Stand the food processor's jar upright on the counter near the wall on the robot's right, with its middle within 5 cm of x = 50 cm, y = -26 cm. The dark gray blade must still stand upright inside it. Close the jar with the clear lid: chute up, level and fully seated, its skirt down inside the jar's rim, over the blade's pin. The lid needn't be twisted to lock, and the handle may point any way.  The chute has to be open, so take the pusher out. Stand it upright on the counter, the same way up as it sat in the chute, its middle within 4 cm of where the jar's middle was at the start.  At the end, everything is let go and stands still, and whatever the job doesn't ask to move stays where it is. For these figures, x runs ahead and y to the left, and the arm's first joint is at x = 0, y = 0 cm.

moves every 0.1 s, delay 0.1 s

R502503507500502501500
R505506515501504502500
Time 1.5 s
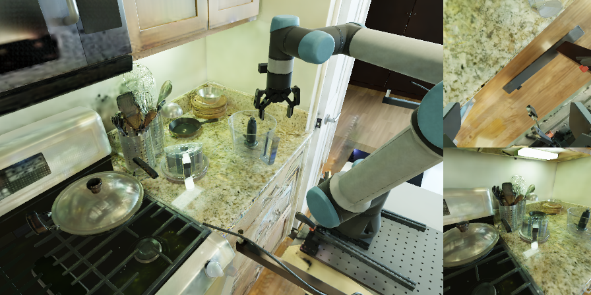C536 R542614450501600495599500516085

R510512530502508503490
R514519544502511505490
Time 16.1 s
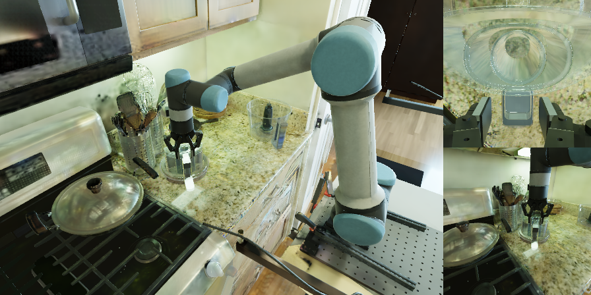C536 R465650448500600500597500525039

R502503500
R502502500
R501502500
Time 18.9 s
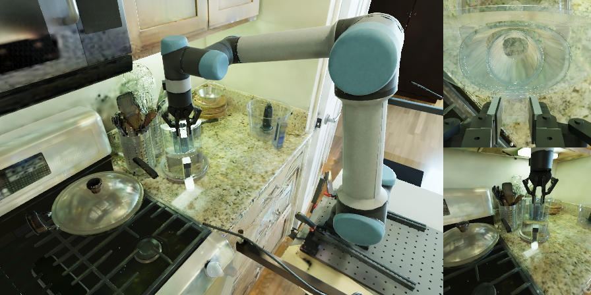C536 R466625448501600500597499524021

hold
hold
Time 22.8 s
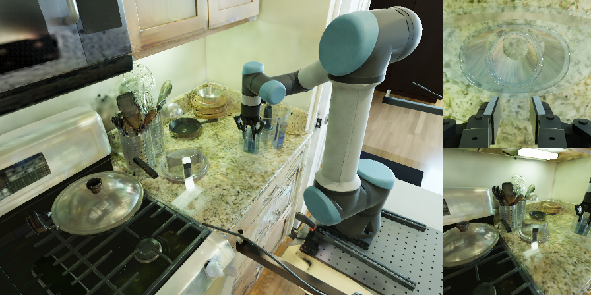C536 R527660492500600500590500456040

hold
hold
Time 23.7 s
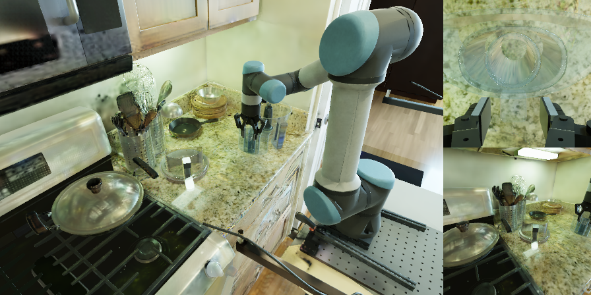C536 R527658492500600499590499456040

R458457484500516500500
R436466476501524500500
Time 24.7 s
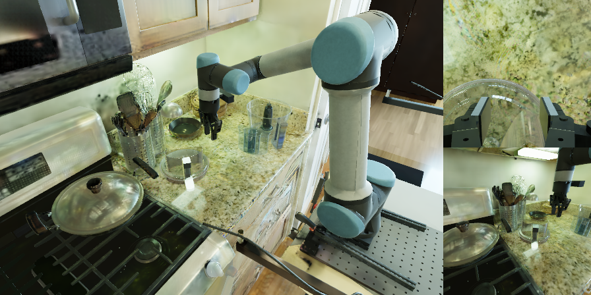C536 R484647476501600500552499414038

R427501469500527500500
R441501475500522500500
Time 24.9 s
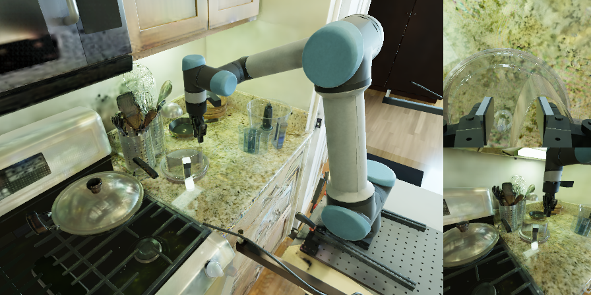C536 R474647472501600500539499408035

R461500483500514500500
R475500489500509500500
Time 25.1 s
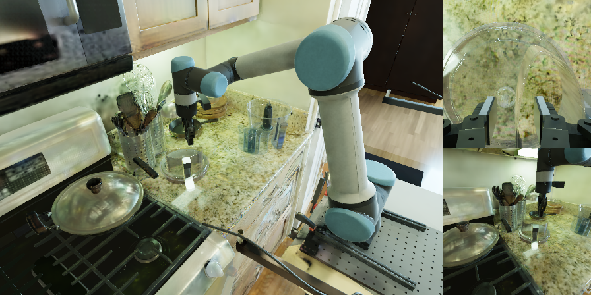C536 R466647469501600499529499404031

R486500493500504500500
R492500496
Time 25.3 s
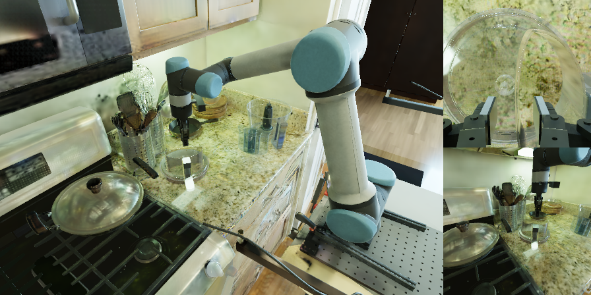C536 R462647468501600499525499403030

R496500497
R497500498
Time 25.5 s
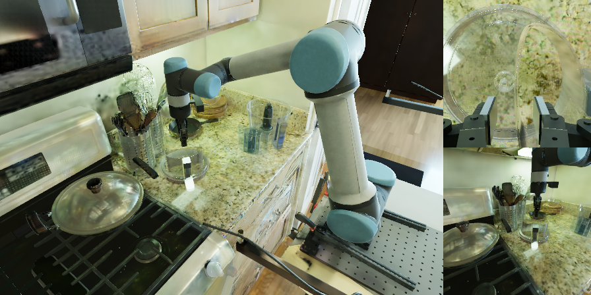C536 R462647468501600499524499403030

R498500498
hold
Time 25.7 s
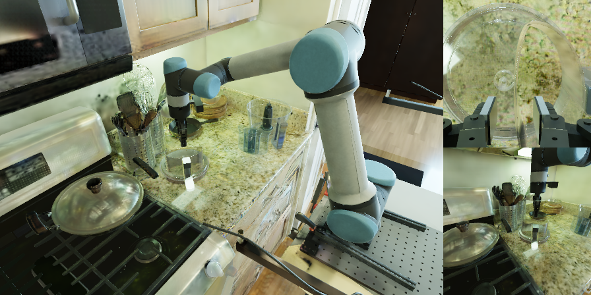C536 R461647467501600499524499403030

hold
hold
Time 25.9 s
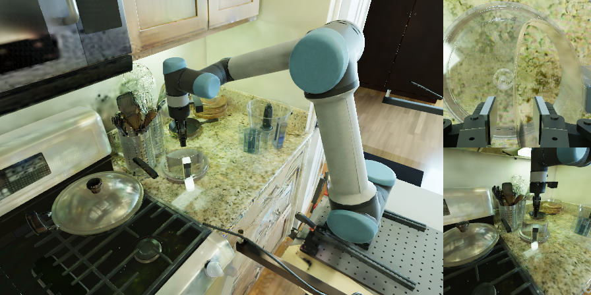C536 R461647467501600499524499403030

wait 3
R501508501
R501517501
R501528501
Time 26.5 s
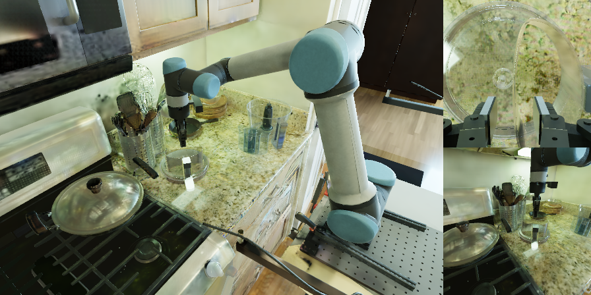C536 R461648467500600499524499403030

R501536500
R501536500
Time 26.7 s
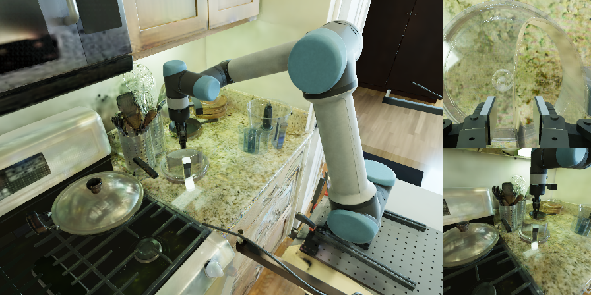C536 R461650467500600499524499403030

R501534500
R501525500
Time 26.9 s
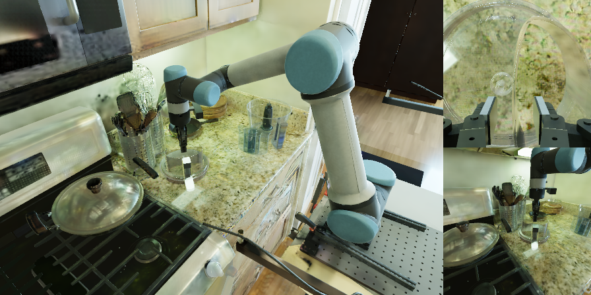C536 R461656467500600499524499403030

R501517501
R500510501
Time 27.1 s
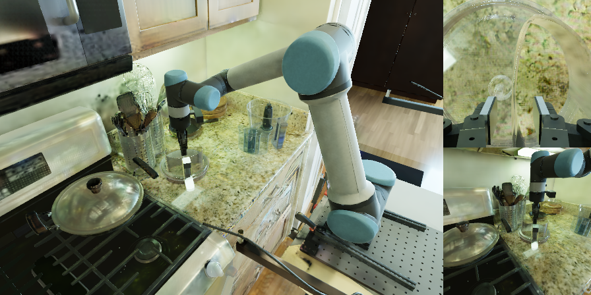C536 R461658467500600499524499403030

R500506501
R500503500
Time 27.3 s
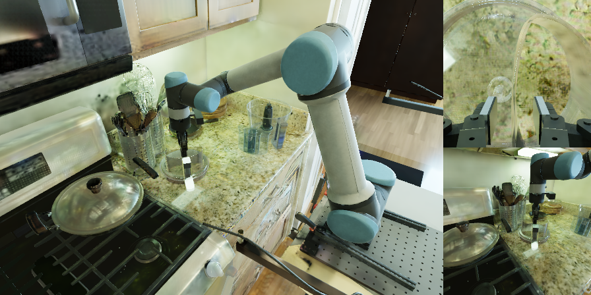C536 R461659467500600499524499403030

R501502500
hold
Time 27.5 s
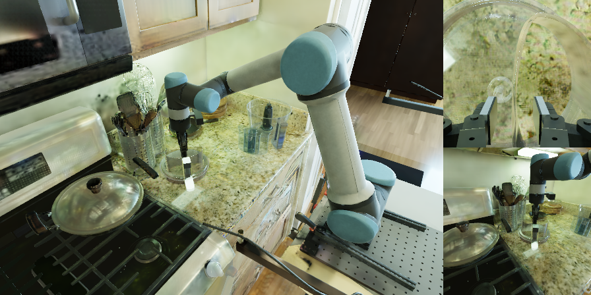C536 R461660467500600499524499403030

hold
hold
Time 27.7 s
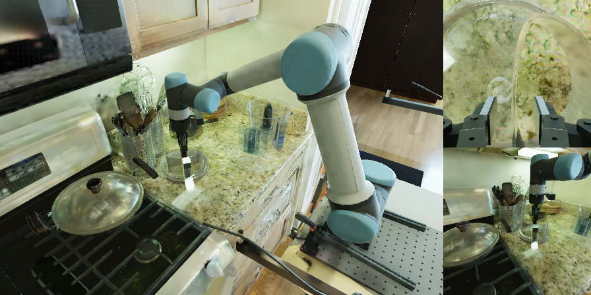C536 R461660467500600499524499403030

hold
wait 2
R500499501500500500470
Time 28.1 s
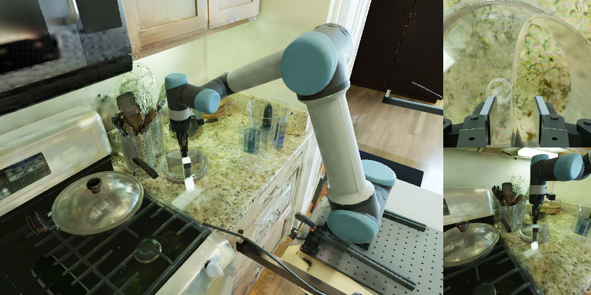C536 R461660467501600499524499403030

R500500501500500500470
R500500501500500500470
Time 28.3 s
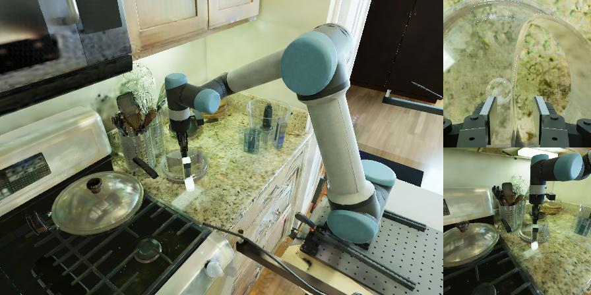C536 R461660467501600499524499403030

hold
R500500500500500500482
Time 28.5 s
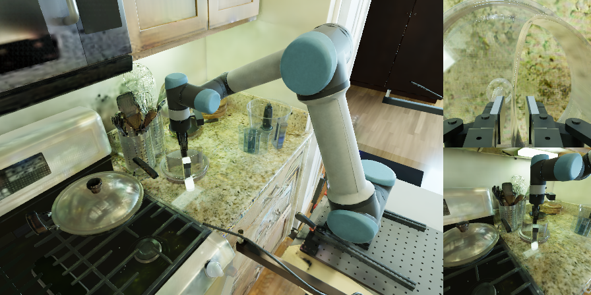C536 R461660467501600499524499403011

hold
hold
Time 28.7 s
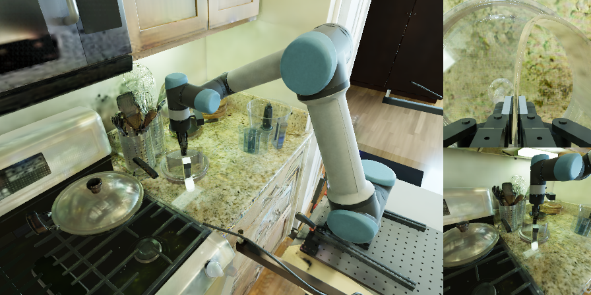C536 R461660467501600499524499403004

hold
R500490500
R500480500
R499473500
R499466500
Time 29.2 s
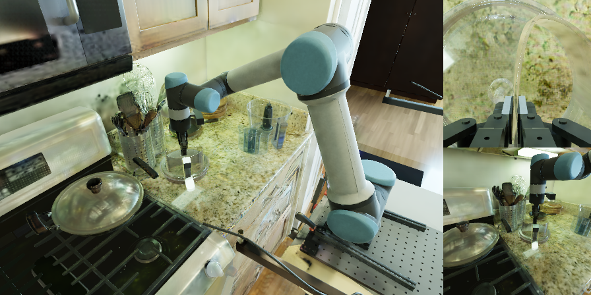C536 R462659467501600499524499403004

R499472501
R499478501
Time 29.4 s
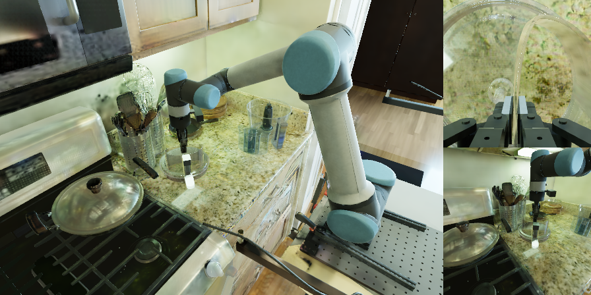C536 R461656467501600499524499403004

R499485500
R499490500
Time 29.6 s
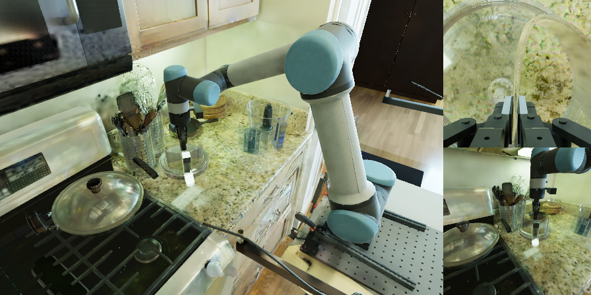C536 R461653467501600499524499403004

R499493500
R499494500
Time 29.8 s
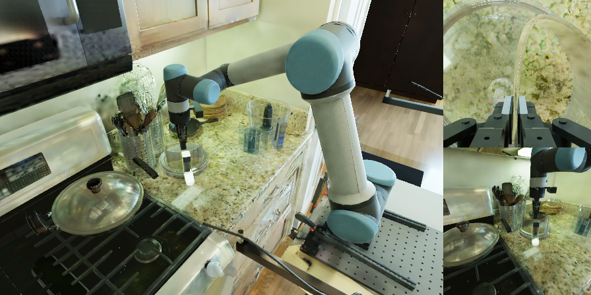C536 R461653467501600499524499403004

R499495500
R499496500
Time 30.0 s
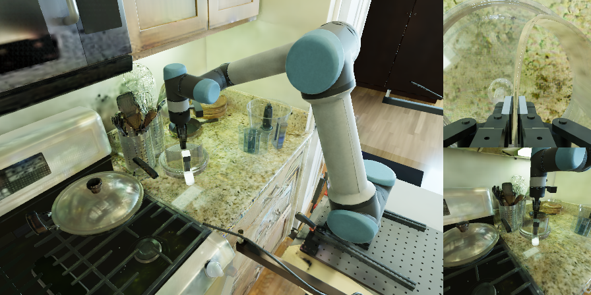C536 R461652467501600499524499403004

R500498500
hold
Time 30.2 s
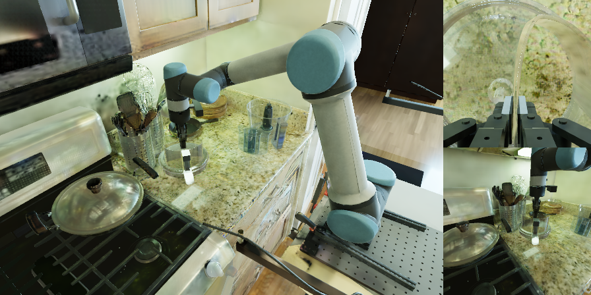C536 R461651467501600499524499403004

hold
hold
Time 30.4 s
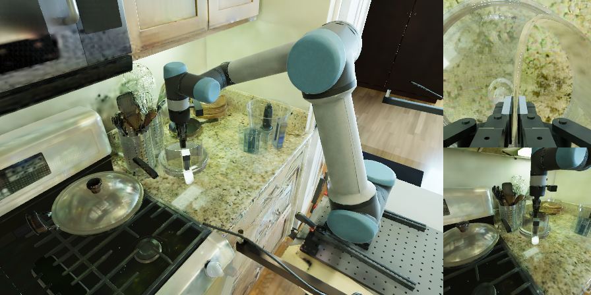C536 R461651467500600500524499403004

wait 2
R509500498
R518499496
R537493495500501500496
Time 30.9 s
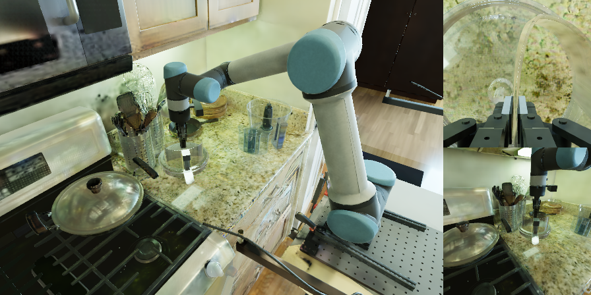C536 R462651467501600499524499403004

R553487495
R564472505501504500496
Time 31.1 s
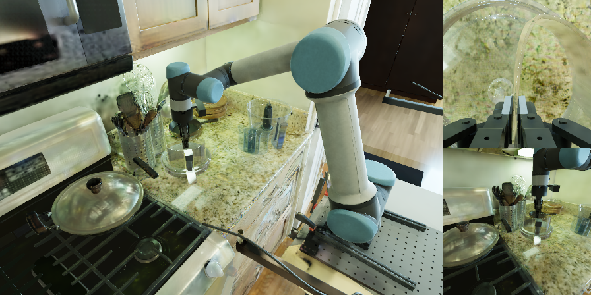C536 R467650466501600499524499403004

R570458515501505500496
R568445528500508500496
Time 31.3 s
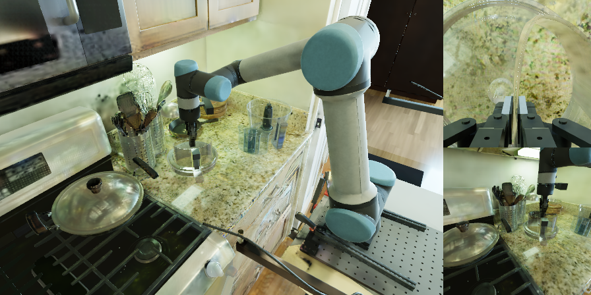C536 R472648466500600500523499403004

R565435538500509500496
R563432546500510500496
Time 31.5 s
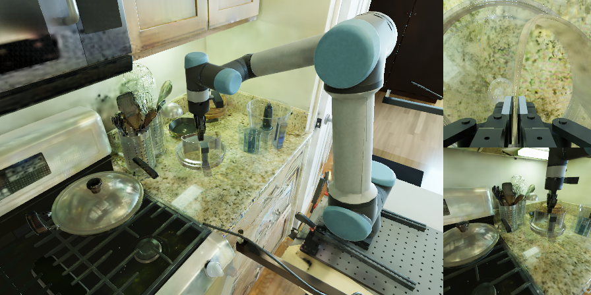C536 R482639470500600500519500402004

R562431551500511500496
R564436557500512500496
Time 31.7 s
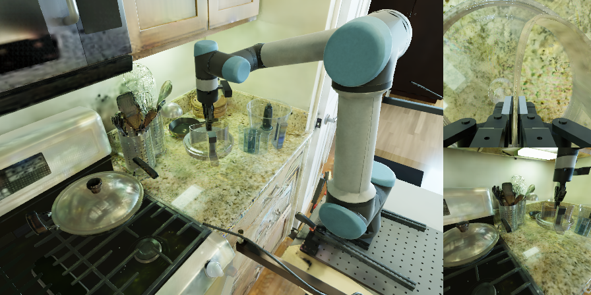C536 R490631476500600500515500401004

R566440561500513500496
R569449565500514500496
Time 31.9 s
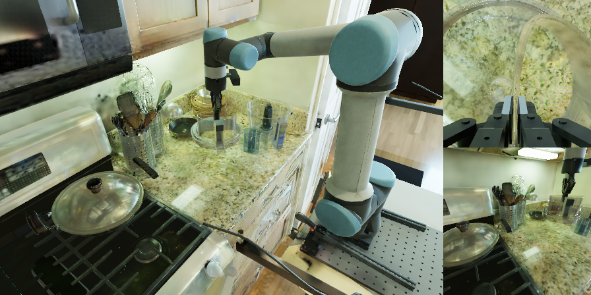C536 R497624483500600500510500401004

R571456568500514500496
R574466570500514500496
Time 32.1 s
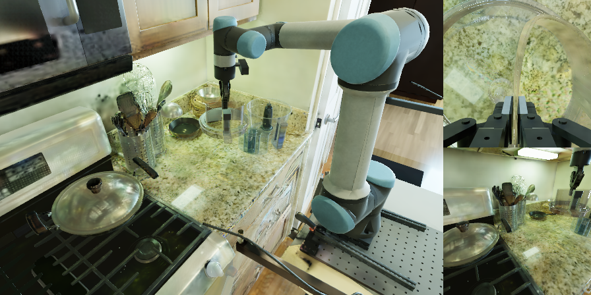C536 R503619488500600500506500400004

R576475572500515500496
R577483573500515500496
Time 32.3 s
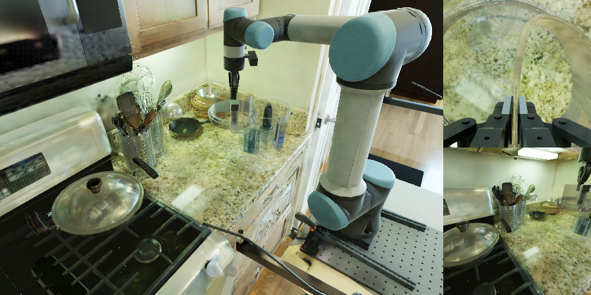C536 R512615497500600500500500400004

R578490574500515500496
R578494574500516500496
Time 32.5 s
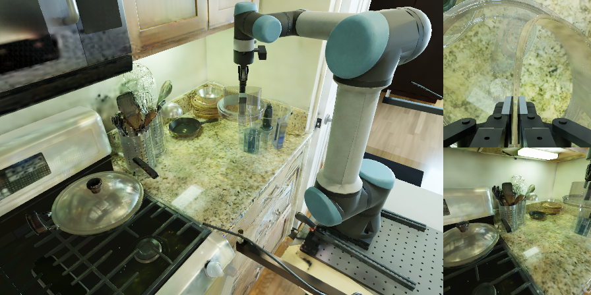C536 R523612507500600500492500400004

R579498575500516500496
R574500570500515500496
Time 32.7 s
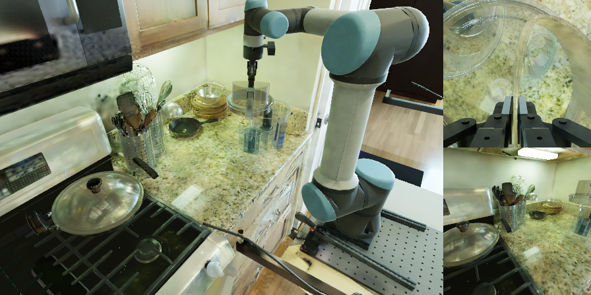C536 R530611514500600500487500401004

R568501565500513500496
R556501552499511500496
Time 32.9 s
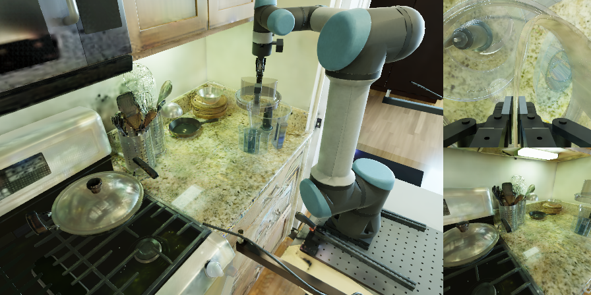C536 R541611525500600500479500402004

R544502542499508500496
R530502528499506500496
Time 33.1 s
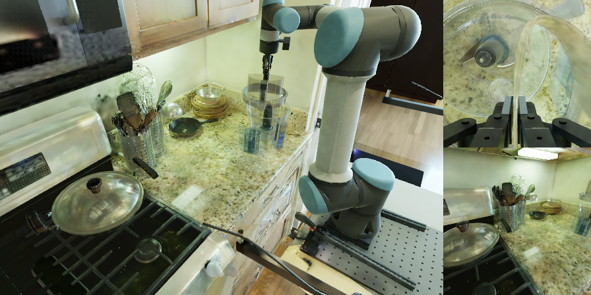C536 R548611531500600500475500403004

R518502517499503500496
R510502510
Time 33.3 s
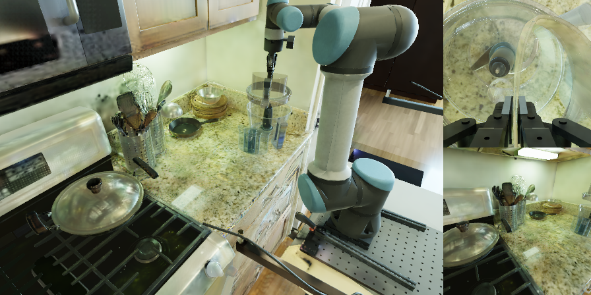C536 R551611533500600500473500404004

R505502505
R503502503
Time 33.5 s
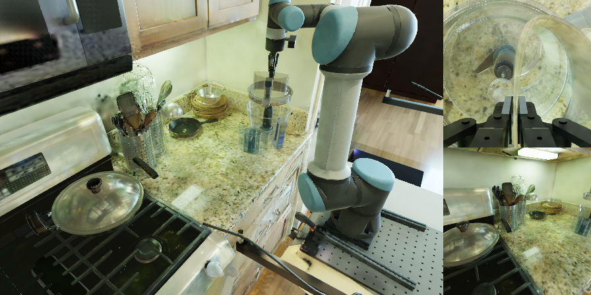C536 R552611534500600500472500404004

R501502502
R501502502
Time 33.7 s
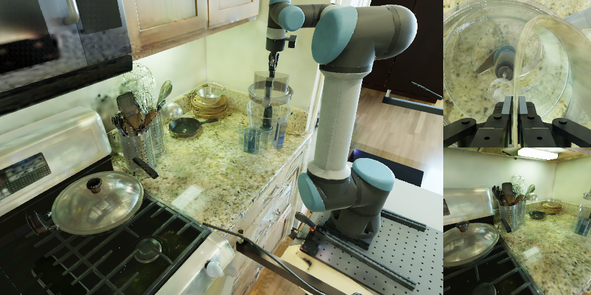C536 R552611535500600500472500404004

hold
hold
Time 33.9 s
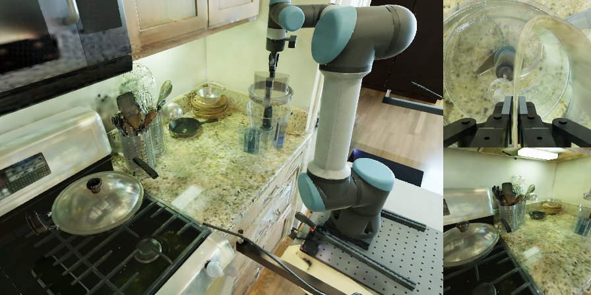C536 R552611535500600500472500404004

hold
hold
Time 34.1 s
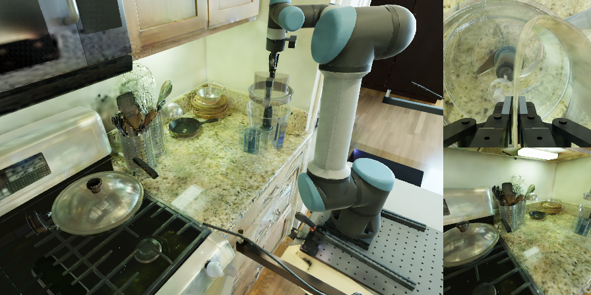C536 R553612535500600499472499404004

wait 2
R499509498
R499519498
R499532498
R499542498
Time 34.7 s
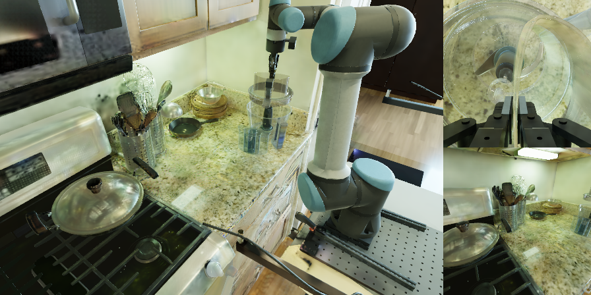C536 R553613535500600499472499404004

R499543498
R499541498
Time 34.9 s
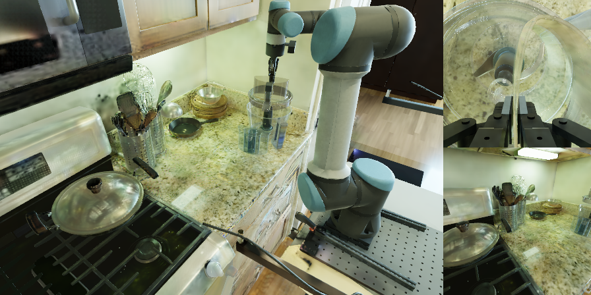C536 R553618535500600500472500404004

R499537499
R499534499
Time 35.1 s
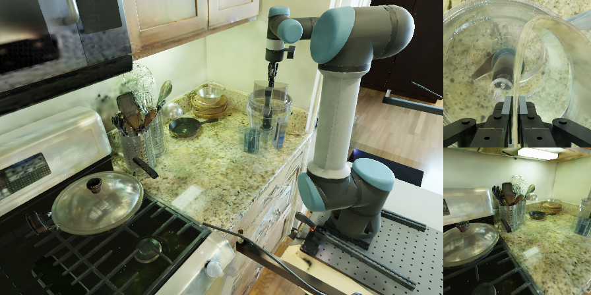C536 R553623535500600500472500404004

R499529499
R499525499
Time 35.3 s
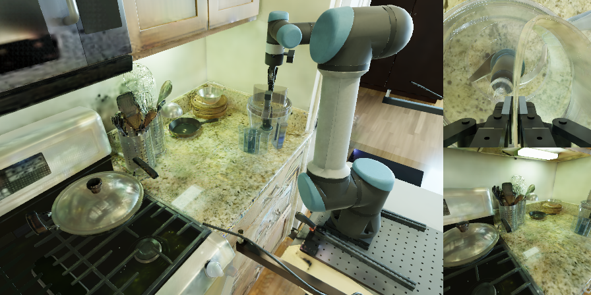C536 R553627535500600500472500404004

R499518499
R499512499
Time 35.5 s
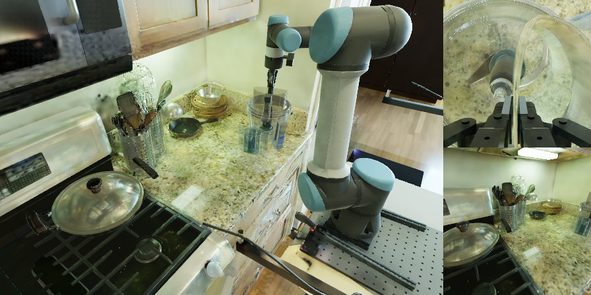C536 R553629535500600500472500404004

R499508499
R499505499
